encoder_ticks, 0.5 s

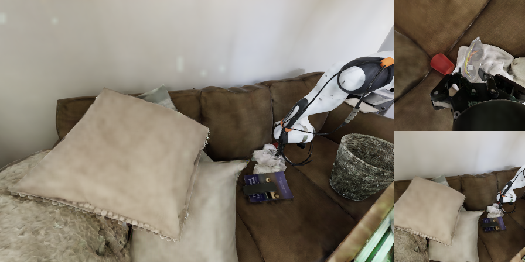R joints -9 68 -9 -98 18 176 -63, 579 -243 229, 12 -16 -98, -52 83 -20, 55. Camera 149 672 944, 69 -45 -57, -51 -86 6
1940,2824,1940,935,2250,4049,1334,55

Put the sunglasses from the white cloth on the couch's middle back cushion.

1955,2790,1922,889,2254,4053,1346,55
